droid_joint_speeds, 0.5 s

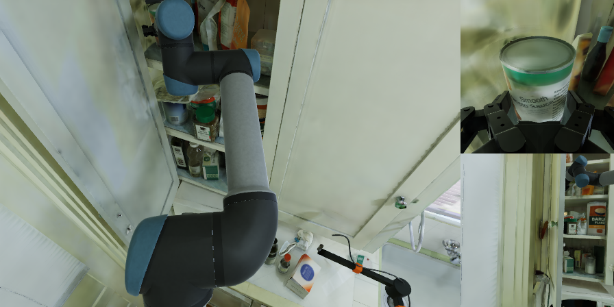R joints -200 -52 35 -138 -77 -6, 911 -123 1015, 90 -8 -43, -9 -100 0, 71. Camera 119 20 1332, 61 -27 -75, -41 -91 0

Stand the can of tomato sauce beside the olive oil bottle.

[0.02, -0.14, 0.19, -0.03, -0.14, 0.08, 0.64]
